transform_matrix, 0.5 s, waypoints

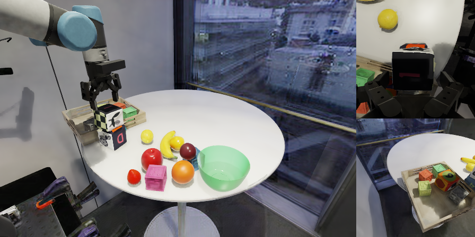R 418 140 176, -1 0 -100, -97 -23 0, 85. Camera 162 -475 452, 63 61 -48, 70 -72 0
matrix: 0.230 -0.973 -0.005 0.418 -0.973 -0.230 0.003 0.140 -0.004 0.004 -1.000 0.176; gripper: 0.085

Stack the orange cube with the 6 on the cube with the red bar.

matrix: 0.133 -0.991 0.004 0.484 -0.991 -0.133 0.004 0.279 -0.004 -0.004 -1.000 0.168
